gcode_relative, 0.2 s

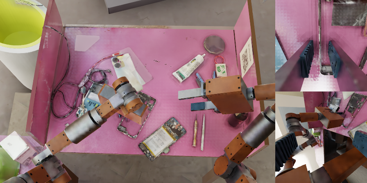R 418 -158 266, 4 88 -47, -3 -47 -88, 88. L 457 35 12, 1 0 -100, -47 -88 0, 23. Camera 73 -18 1166, 38 1 -92, 2 -100 0

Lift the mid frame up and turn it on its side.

T1 G91 G1 X0.0 Y0.0 Z0.0 A0.0 B0.0 C0.0 S88.0
T2 G91 G1 X0.0 Y-0.5 Z1.7 A-0.2 B0.0 C-0.4 S22.4
